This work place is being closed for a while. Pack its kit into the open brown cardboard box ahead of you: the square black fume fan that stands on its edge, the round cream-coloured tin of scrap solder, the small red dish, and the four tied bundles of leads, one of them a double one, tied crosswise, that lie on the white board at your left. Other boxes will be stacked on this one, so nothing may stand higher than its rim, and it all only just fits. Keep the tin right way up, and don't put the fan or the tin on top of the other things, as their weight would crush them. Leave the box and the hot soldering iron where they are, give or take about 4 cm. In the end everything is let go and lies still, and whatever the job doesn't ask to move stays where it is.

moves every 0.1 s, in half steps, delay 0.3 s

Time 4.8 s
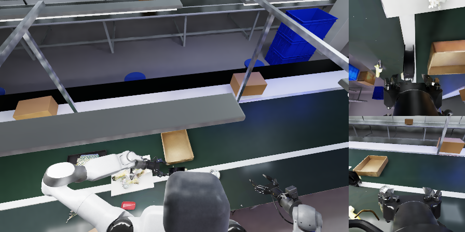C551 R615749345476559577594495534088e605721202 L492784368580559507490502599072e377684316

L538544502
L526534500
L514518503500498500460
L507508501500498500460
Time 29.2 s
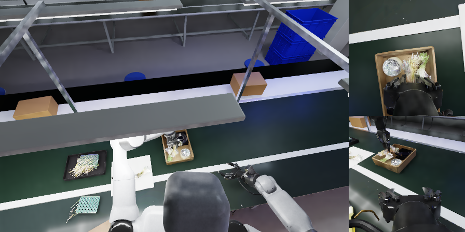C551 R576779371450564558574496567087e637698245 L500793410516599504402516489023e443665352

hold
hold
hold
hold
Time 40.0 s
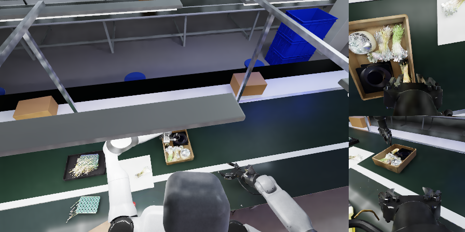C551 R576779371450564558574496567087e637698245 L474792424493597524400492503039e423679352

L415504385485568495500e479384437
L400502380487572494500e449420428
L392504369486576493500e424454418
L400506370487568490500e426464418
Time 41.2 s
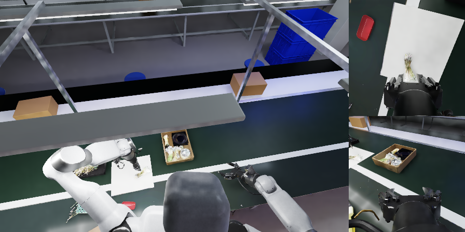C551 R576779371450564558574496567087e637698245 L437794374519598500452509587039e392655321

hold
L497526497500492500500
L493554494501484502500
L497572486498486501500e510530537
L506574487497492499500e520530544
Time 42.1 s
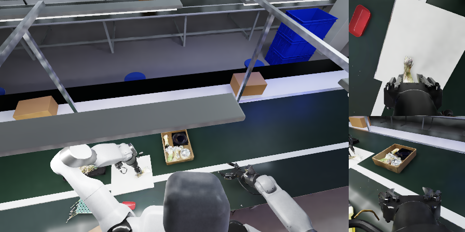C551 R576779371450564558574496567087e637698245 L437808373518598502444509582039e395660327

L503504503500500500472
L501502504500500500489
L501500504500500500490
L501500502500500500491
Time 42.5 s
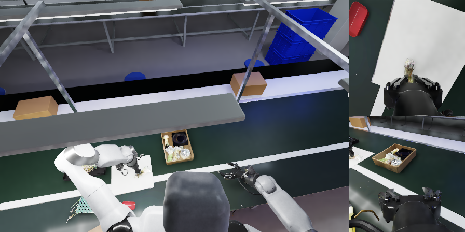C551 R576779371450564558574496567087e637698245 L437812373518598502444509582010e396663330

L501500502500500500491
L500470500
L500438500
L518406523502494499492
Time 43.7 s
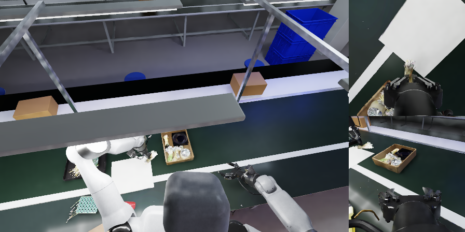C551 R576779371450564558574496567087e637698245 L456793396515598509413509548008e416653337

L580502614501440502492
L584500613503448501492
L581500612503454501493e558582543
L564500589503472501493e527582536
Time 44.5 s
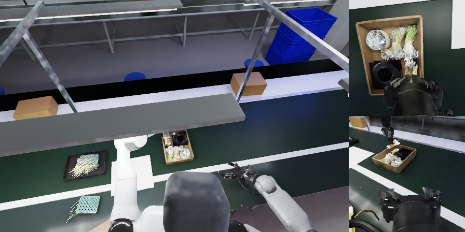C551 R576779371450564558574496567087e637698245 L488793434505598517402508483008e447671355

hold
hold
hold
hold
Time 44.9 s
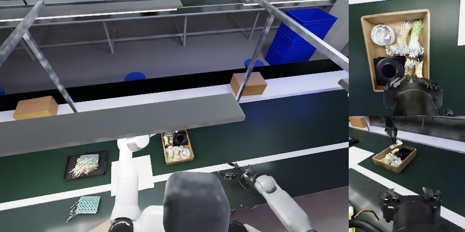C551 R576779371450564558574496567087e637698245 L490793435506598518402509483008e448674356

L496520500500498500493
L494540500
L496558495e479552513
L497562497e475560512
L507554495
L507546497
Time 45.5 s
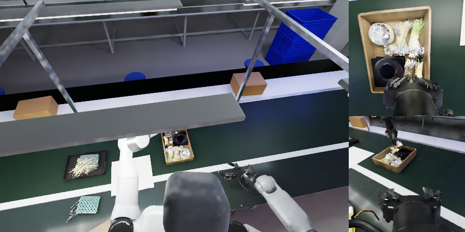C551 R576779371450564558574496567087e637698245 L489798436505598518402508482007e448677357

L504532500
L504526499e484536504
L502516499499500498514e477532503
L505512496499498496509
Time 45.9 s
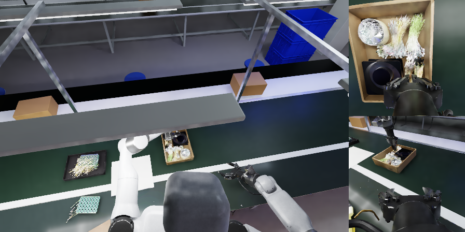C551 R576779371450564558574496567087e637698245 L488808436505598518402509482007e445686358

L501506497500500500506
hold
hold
L503500497
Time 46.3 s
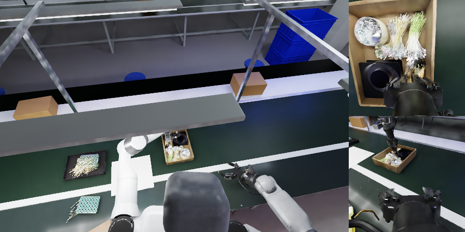C551 R576779371450564558574496567087e637698245 L489811436506598518402509482016e443691359

L503500497
hold
hold
hold
L499470498
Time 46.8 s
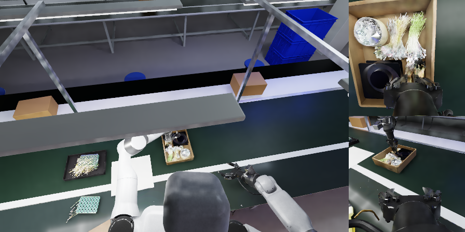C551 R576779371450564558574496567087e637698245 L489811435506598518402509482016e442690359

L499440496
L487408479499502498540
L477396458499506498540e427424473
L455430421500522500540e398430461
L448470392500536500522
L438500367496548500511
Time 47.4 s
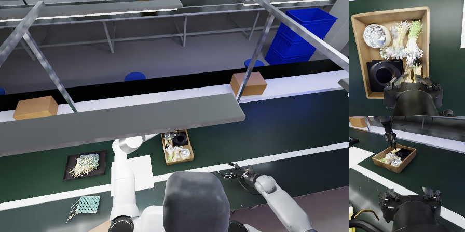C551 R576779371450564558574496567087e637698245 L486796431506598517402508484045e434680355

L435504369496556500500
L433506372497558499500
L437506370497558499500e415468433
L437506370499556498500e423466425
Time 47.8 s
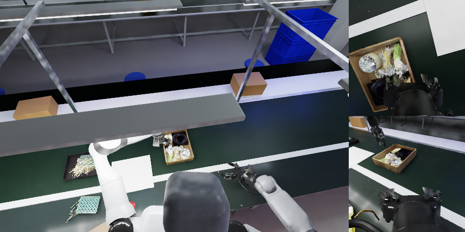C551 R576779371450564558574496567087e637698245 L473792411511598516402508517067e414670345

L432504372500556500500
L431506370501556497500
L436504373500556496500e427484404
L437504370502554495500e446468403
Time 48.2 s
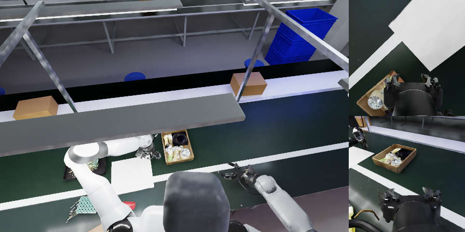C551 R576779371450564558574496567087e637698245 L460792387517598511418508557067e395665330

L431502375503554497500
L433504370502554495500
L435504375504554494500e465474387
L437504374506552493500e483460388
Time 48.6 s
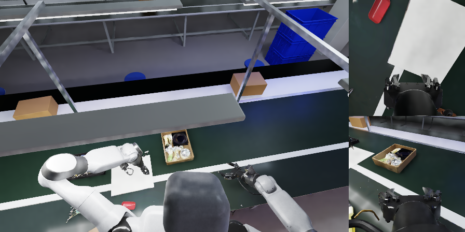C551 R576779371450564558574496567087e637698245 L448793367522597507445507583067e383663313

L431502375507550495500
L436502377504538494500
L433502380501528497500
L443502406500514500500
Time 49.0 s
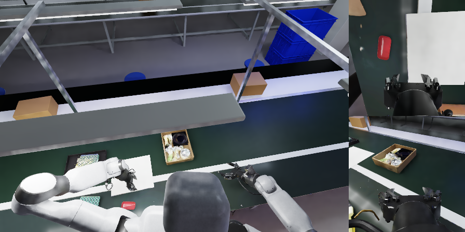C551 R576779371450564558574496567087e637698245 L434793341529596501488502599067e377656290

L458502426
L478502461e521472494
L491502484e510488504
L499502496
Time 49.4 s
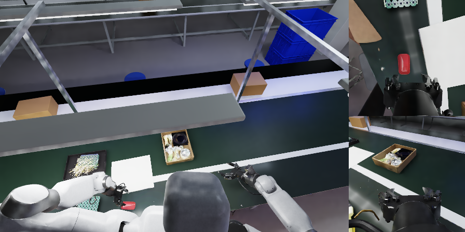C551 R576779371450564558574496567087e637698245 L425793324530595499502501600067e381646279

hold
hold
hold
L499528498
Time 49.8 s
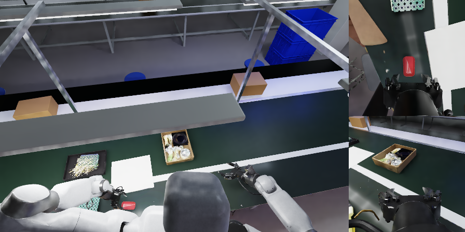C551 R576779371450564558574496567087e637698245 L423794321530595498501501600067e382645279

L499556496
L504572494500498500500
L509576496
L513560495e472556533
L512542497e484538530
L504524499500500500460
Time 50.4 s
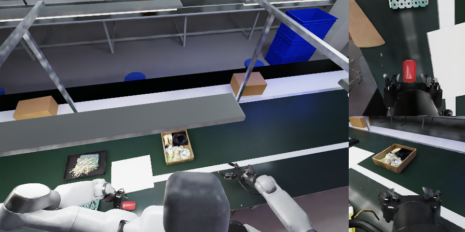C551 R576779371450564558574496567087e637698245 L423806320529596499501501600067e377654283

L502512499499500498460
L498504501500500500460
L498502501500500500460e504498509
L498502501500500500460e504496509
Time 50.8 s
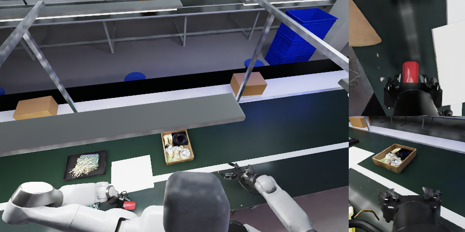C551 R576779371450564558574496567087e637698245 L425812320530595499501501600051e373660287

L498502501500500500460
L498472501
L498442501
L508412520501496502490
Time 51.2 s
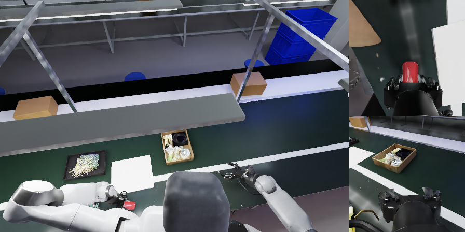C551 R576779371450564558574496567087e637698245 L425812320530595499501501600044e375657288

L519396538501492502490
L539430581503482501490e529464501
L554470612503468501490e490522534
L562494622500456500490
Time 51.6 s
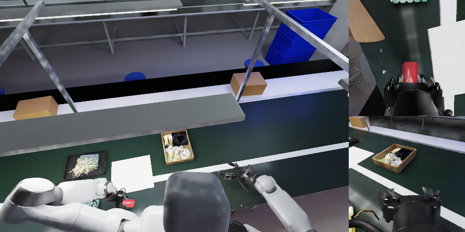C551 R576779371450564558574496567087e637698245 L426799322530595499497502600044e380649287

L565498625502448499490
L565500625504446499490
L566502622503446497490
L566502622501444497490e546508615
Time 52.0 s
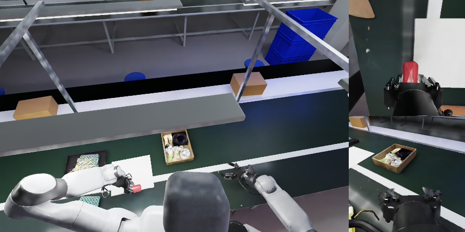C551 R576779371450564558574496567087e637698245 L437793346527596509465501593044e380652294

L564502621500444500490e579480628
L558502623501446504490
L560504623501446502490
L562502624500446500490e599498602
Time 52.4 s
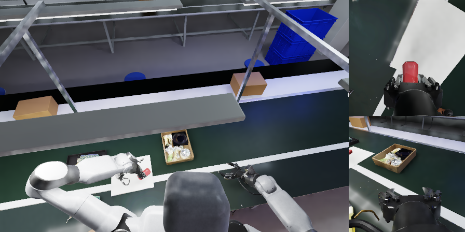C551 R576779371450564558574496567087e637698245 L450793370522595521429501570044e384660312

L564500627502444499490e609500594
L560500629503444501490
L559502627503444501490
L560500629503444501490
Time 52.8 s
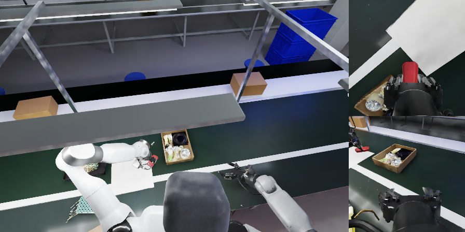C551 R576779371450564558574496567087e637698245 L461793390513596526408501540044e401659331

L561500631503444501490
L561498631503456501490
L559498627502468499490
L545498602504482499490e559566535
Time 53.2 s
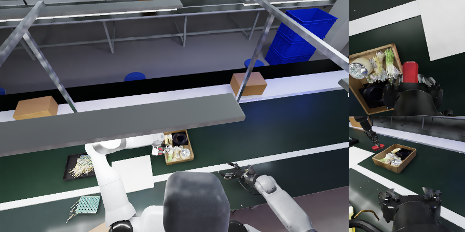C551 R576779371450564558574496567087e637698245 L474794417498596529400500494043e424665347

L532498580504492499490e536560524
L514500540
L507498517
L499498503
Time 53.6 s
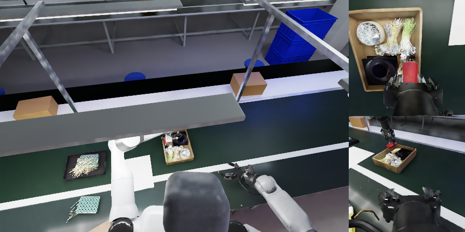C551 R576779371450564558574496567087e637698245 L484794436494595529402500480043e438674355

hold
hold
L503518501
L504536500
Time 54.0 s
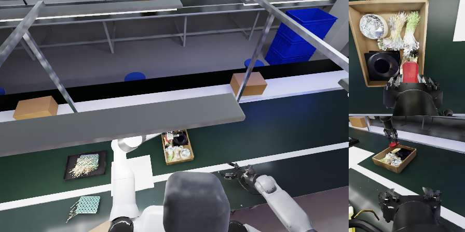C551 R576779371450564558574496567087e637698245 L485794438494595530402501479043e440678356

L504546499
L498544501e492544507
L495534504e488542507
L500526500
L501512502500500500514
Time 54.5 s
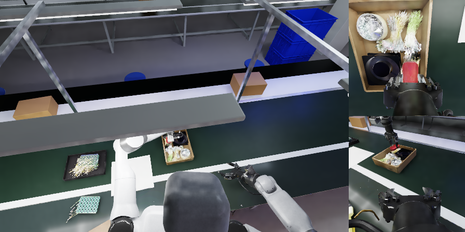C551 R576779371450564558574496567087e637698245 L486800438494595530402500479043e441682357

L499506503500500500507
L501502502500500500505e489514500
Le489512500
hold
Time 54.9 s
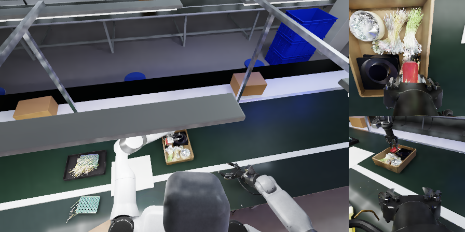C551 R576779371450564558574496567087e637698245 L485804438494595529402500479051e439687358

hold
L497470497500500500538
L494442491500500500538
L465416473502500499528
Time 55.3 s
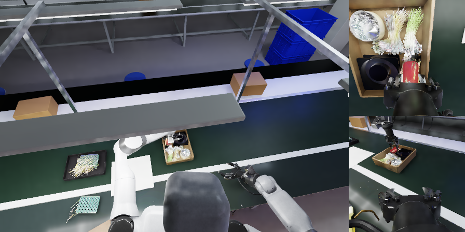C551 R576779371450564558574496567087e637698245 L486805438494595529402500479050e438687358

L438410452502500499509
L409428435
L401448425
L395462421
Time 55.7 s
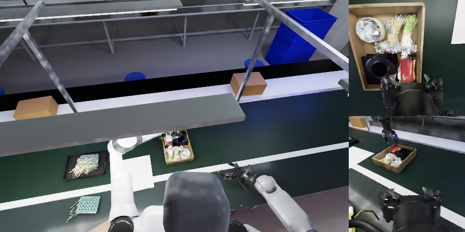C551 R576779371450564558574496567087e637698245 L479791433494595530402501479087e428678353

L399462426
L422468441
L441476455
L473488474
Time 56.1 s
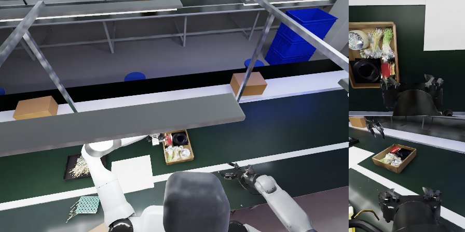C551 R576779371450564558574496567087e637698245 L461782420494595530402501479087e410669343

L490496491
hold
hold
hold
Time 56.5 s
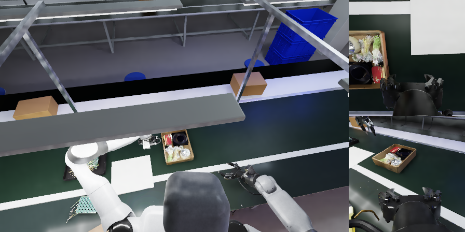C551 R576779371450564558574496567087e637698245 L451778413495595530402501479087e400665335

hold
hold
hold
hold
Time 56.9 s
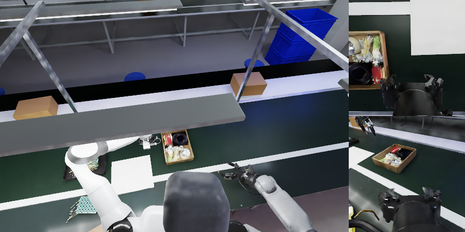C551 R576779371450564558574496567087e637698245 L451778413495595530402501479087e400665335

hold
hold
hold
hold
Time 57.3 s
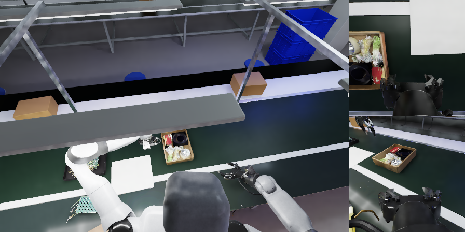C551 R576779371450564558574496567087e637698245 L451778413494595530402501479087e400665335

hold
hold
hold
hold
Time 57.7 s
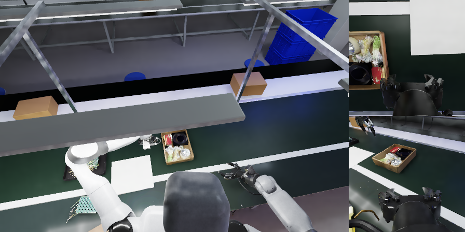C551 R576779371450564558574496567087e637698245 L451778413494595530402501479087e400665335

done
